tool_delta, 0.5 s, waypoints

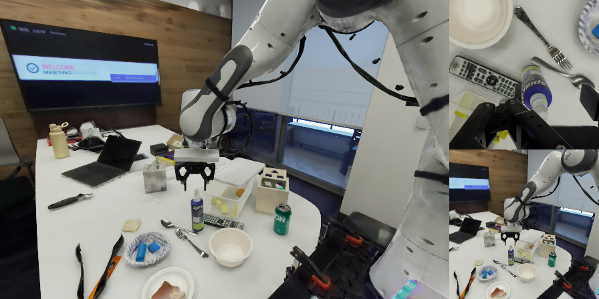R -97 381 633, -2 100 -1, -99 -2 -10, 66. Camera 609, 1 34 94, 100 -3 0

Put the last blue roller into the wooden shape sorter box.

R566663582502499488501
